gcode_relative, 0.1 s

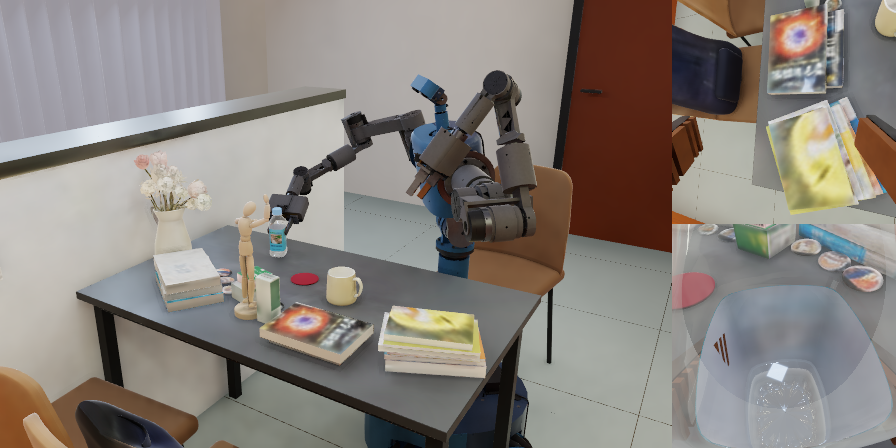R 531 -163 90, 32 82 -47, 93 -37 0, 54. L 214 482 413, 57 -1 -82, -53 -77 -36, 68. Camera 542 1773 815, -10 -93 -34, -99 11 0

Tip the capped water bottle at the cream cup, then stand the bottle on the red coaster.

T1 G91 G1 X-0.2 Y0.6 Z6.5 A0.0 B0.0 C0.0 S13.0
